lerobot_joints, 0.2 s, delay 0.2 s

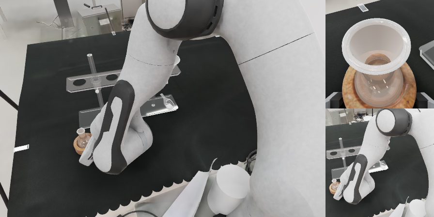R joints 14 47 22 -133 -4 206 15, 425 370 21, 27 47 -84, 86 -50 0, 74. Camera -79 302 657, 66 -26 -71, -34 -94 3
{"j1.pos": 14.3, "j2.pos": 47.4, "j3.pos": 22.3, "j4.pos": -132.9, "j5.pos": -4.0, "j6.pos": 206.4, "j7.pos": 15.0, "grip.pos": 95}

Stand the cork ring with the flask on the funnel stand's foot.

{"j1.pos": 14.2, "j2.pos": 46.2, "j3.pos": 22.4, "j4.pos": -133.6, "j5.pos": -3.9, "j6.pos": 205.4, "j7.pos": 14.9, "grip.pos": 88}
